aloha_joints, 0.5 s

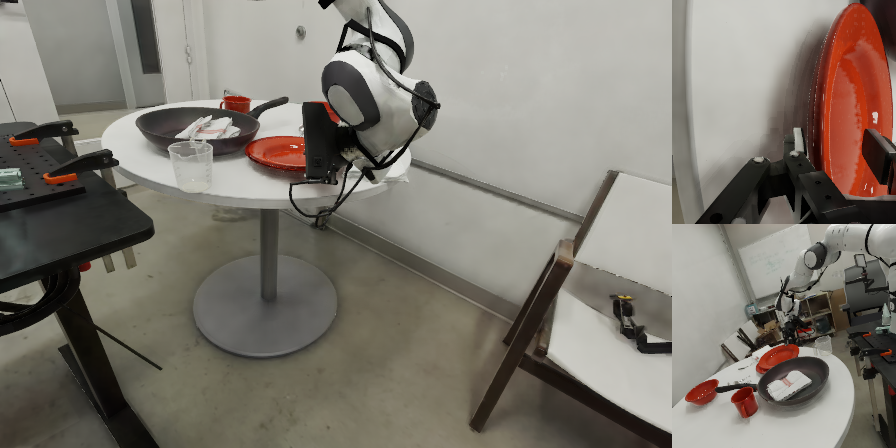R joints -41 66 -2 -71 47 98 -41, 555 -274 48, 16 80 -58, 36 49 79, 47. Camera 15 -763 336, 69 50 -52, 64 -76 11
[-0.721, 1.155, -0.043, -1.244, 0.822, 1.708, -0.708, 0.53]

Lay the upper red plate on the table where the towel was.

[-0.719, 1.153, -0.046, -1.245, 0.819, 1.700, -0.711, 0.00]
